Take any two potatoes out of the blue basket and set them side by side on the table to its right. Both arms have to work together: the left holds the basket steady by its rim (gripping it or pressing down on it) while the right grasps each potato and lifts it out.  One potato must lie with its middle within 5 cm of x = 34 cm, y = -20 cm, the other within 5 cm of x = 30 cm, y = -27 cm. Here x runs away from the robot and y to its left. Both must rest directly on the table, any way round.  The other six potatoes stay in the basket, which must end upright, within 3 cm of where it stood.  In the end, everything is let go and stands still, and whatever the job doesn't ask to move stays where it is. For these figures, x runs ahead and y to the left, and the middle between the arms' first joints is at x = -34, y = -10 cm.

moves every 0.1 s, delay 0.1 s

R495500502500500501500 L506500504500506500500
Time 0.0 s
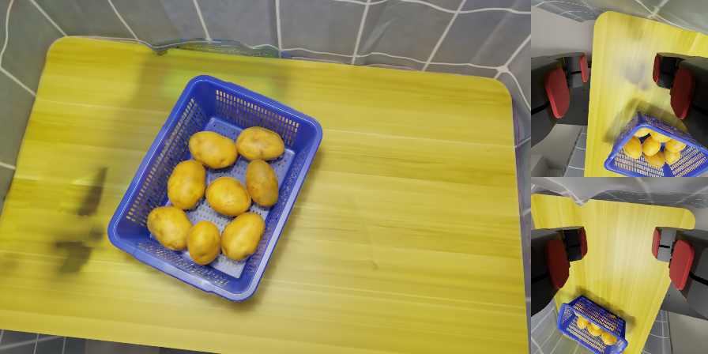C574 R609646251496596529500529404106e573517168 L397657255505600501496499600106e415514198

R490503501498501502500 L511500506500512501500
R479503507497503504500 L518501511500521501500
R469503512497504506500 L523501515500527501500e485502510
R458504516496504508500e506496516 L525501516499529501500e482503513
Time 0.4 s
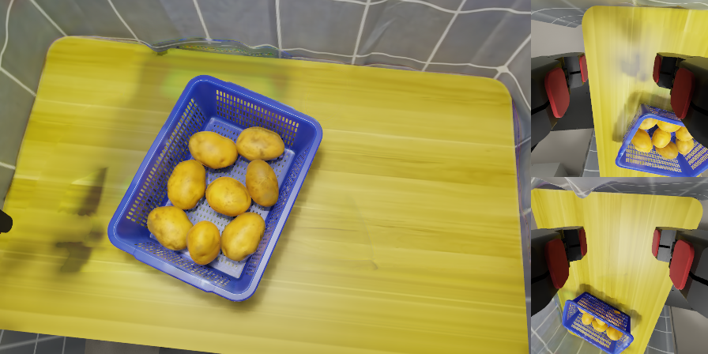C574 R603646255493596529496528404106e573517171 L404656261504600502518497598106e415515199

R452504519496505509500e510495520 L523500517500528501500
R449504521496505510500 L523501517500528501500
R449504521495505510500 L524502516499528501500
R449504520495505510500 L523503516499528501500e493510520
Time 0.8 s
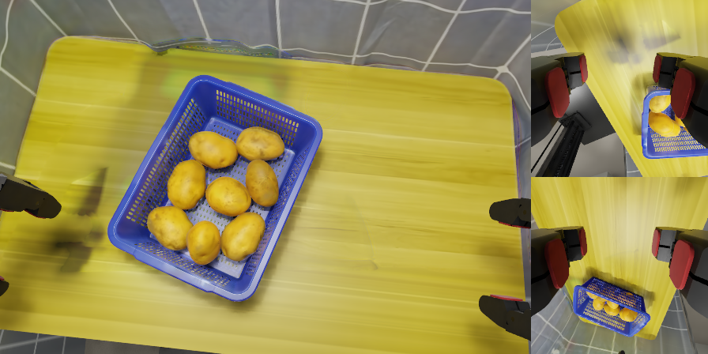C574 R583646265482595526486523404106e576516179 L414656270504600502556496583106e411517205

R448505520495505510500e512498526 L524503515500528501500e492510520
R449505520495505510500e515498527 L523502517500528501500
R449504521495505510500 L524503517500528501500
R450504520495505510500 L523505516500528502500
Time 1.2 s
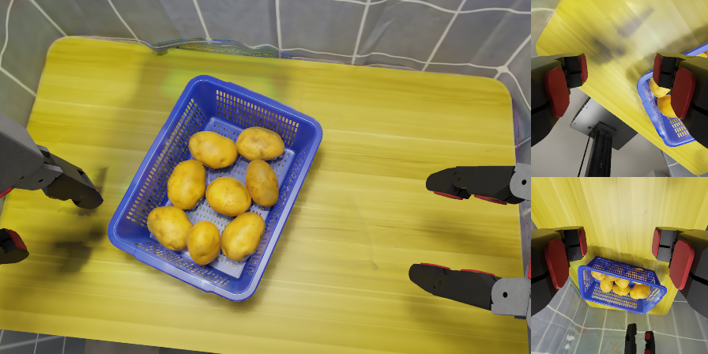C574 R561646275469593522476515404106e578516190 L425656278504600501584496554106e409522214

R449504520495505510500 L524506516500528502500
R449505520495505510500 L524506516500528501500e501519524
R449506520495505510500e508507529 L523506516500528501500e500521524
R449506520495505510500e509508528 L522506517500528502500
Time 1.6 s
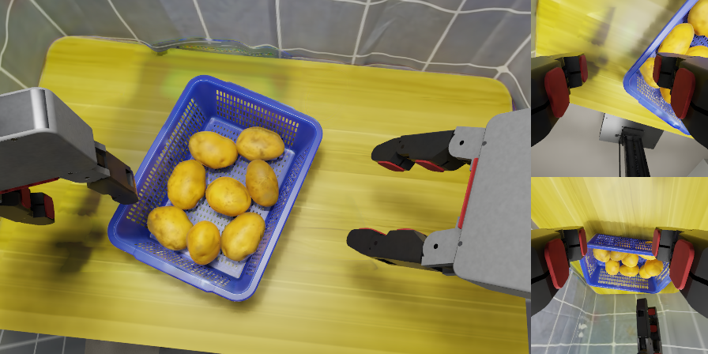C574 R540646285457588520467505406106e578519202 L436658287503600501599497515106e412529223

R450504521495506510500 L523506517500528502500
R457505516496505508500 L524507516500528501500
R463505513496503507500 L523507516500529501500
R475505507497502505500e504507516 L519506512499523502500e512526517
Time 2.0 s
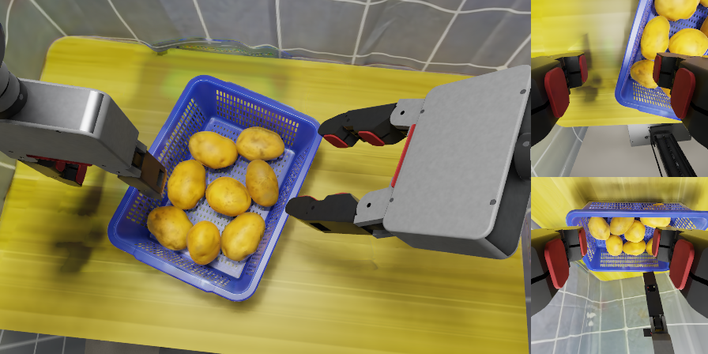C574 R521646295447583519461496408106e580523212 L446659295502600502597498475106e416538231

R485505502498502502500e506503509 L514506507499517502500e510523514
R493504498 L504504502500508501500
R498504496 L500502498
R500504496 L500501497
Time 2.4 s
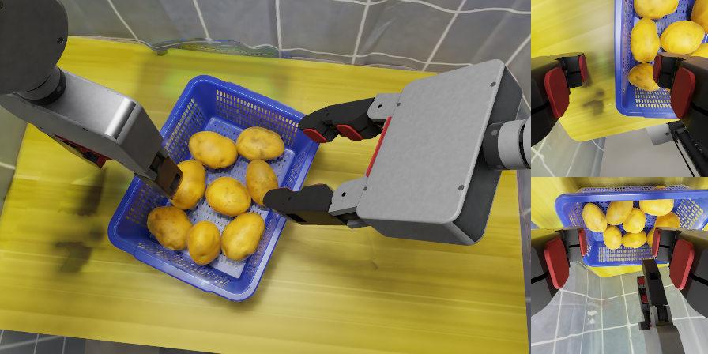C574 R515647297445581519459493409106e581525215 L451662298501600501590500456106e420545236

R500504496 L499500498
R499504495 L499500498
R499503497
R500502499
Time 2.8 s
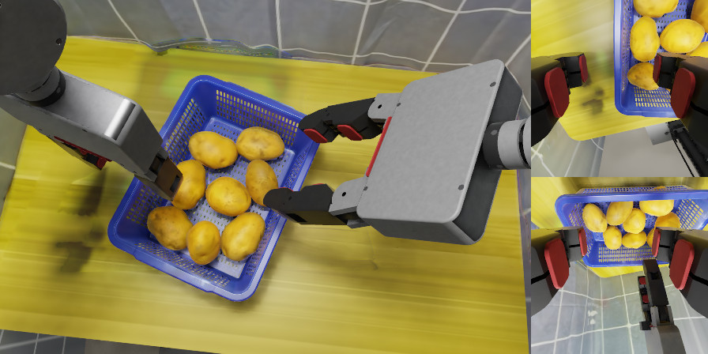C574 R515647297445581519459493409106e581525216 L451662298501600501590499457106e419545236

hold
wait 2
R498501501 L499505500499500500490
R497502503501500501500 L497509500499500500490
R492504508502501502500 L497514499500500500492
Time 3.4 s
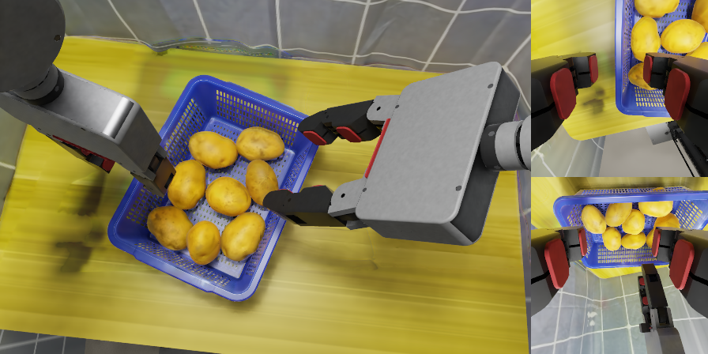C574 R515648297445582519459493409106e581525216 L451662298501600501590500457090e419546236

R488506511503502502500 L498519499500500500477
R483509516506505504500 L499518500500500500485
R480511518508506505500e509499504 L500516500500500500478
R479512520509507506500e515500510 L500513500500500500475e492507506
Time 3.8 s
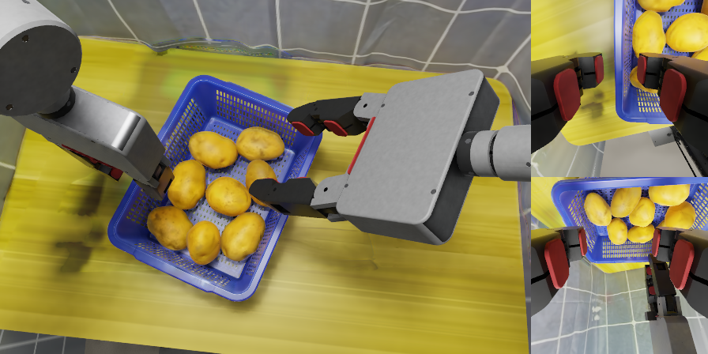C574 R509651302443577527455497411106e581526218 L450669298501600500590500456045e418547237

R478513521510508506500 L500510501e492507506
R479516518509508505500 L499507501500500500487
R480517516507506505500 L500505500500500500483
R484516512504504503500e534524537 L500504500500500500496
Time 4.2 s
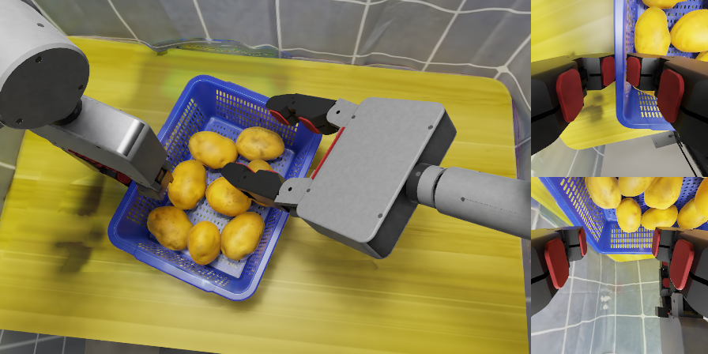C574 R500657310440568542447505416106e588528225 L450673298501600500590500456017e416549239

R488515509501503502500e515520524 L500505500500500500492
R491510505 L500506500
R495506503 L500507500
R498503501 L500504501e495504503
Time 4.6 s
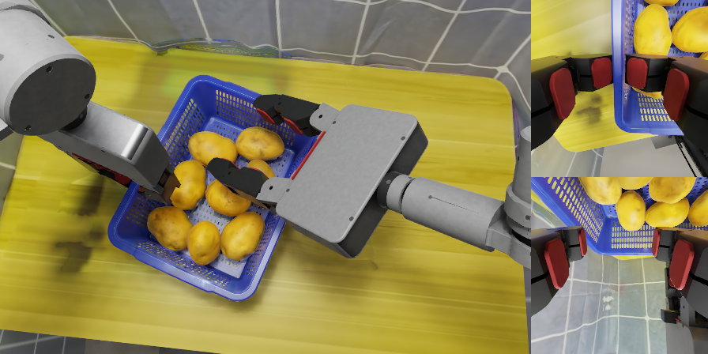C574 R495662313440565546444505417106e595535234 L450676297501600500590499456002e416550240

Le495504503
hold
hold
hold
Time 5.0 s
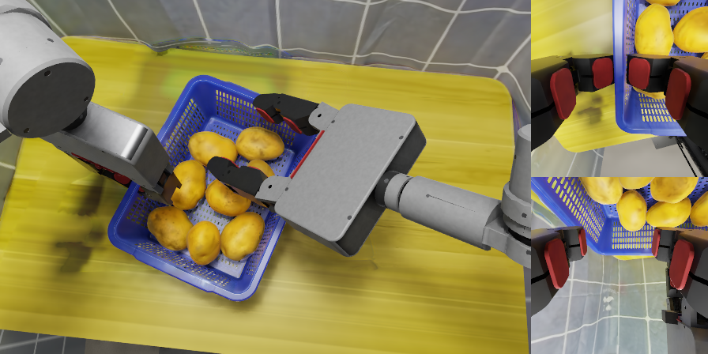C574 R495662313440565546444506418106e594536235 L450676297500600500590500456002e415551240

hold
R497504500500499500478
R494508501499499501478
R487518502498496503514
R482526503497493505500
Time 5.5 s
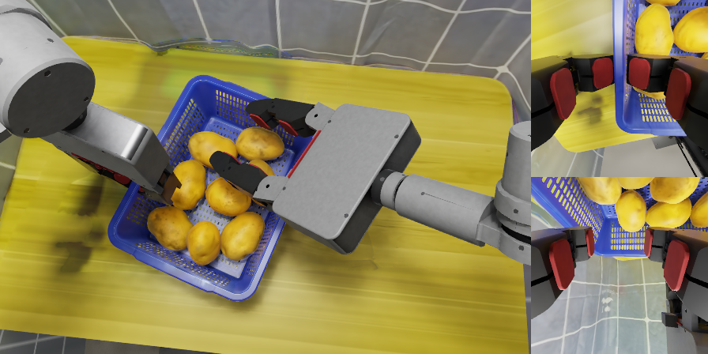C574 R493664314438565544445504417082e594539237 L450676297500600500590500456002e415551240

R479531502496491506507
R480532502496491506500
R484526500497493504500
R488521500497496503511
